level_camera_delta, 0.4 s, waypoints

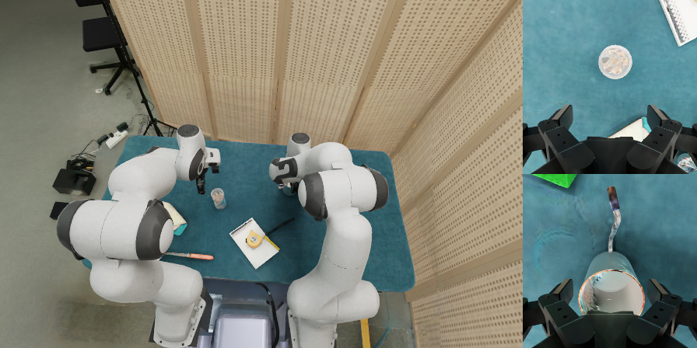R 166 1173 713, 0 100 0, 11 0 -99, 85. L -218 1045 631, -1 100 0, 15 0 -99, 85. Camera 1234, 2 84 55, 100 -2 0

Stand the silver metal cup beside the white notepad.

R500500500500500500501 L502502499500500499501
